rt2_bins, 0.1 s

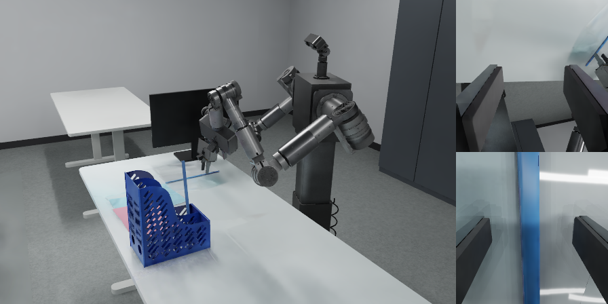R 505 -306 30, 13 6 -99, 40 -92 0, 45. L 473 284 338, -12 -53 -84, 65 -69 34, 34. Camera 615 1835 913, -10 -93 -34, -99 11 0

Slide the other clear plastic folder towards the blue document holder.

0 128 128 128 128 128 128 144 128 128 128 128 128 128 146
